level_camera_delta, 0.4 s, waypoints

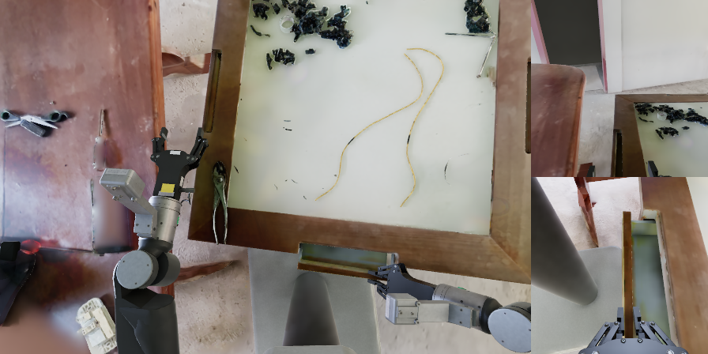R 142 704 -154, -66 74 9, 11 -2 99, 11. L -251 539 148, 6 28 96, 100 0 -7, 70. Camera 723, -15 98 11, 99 15 0

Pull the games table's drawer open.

R495500453498499500493
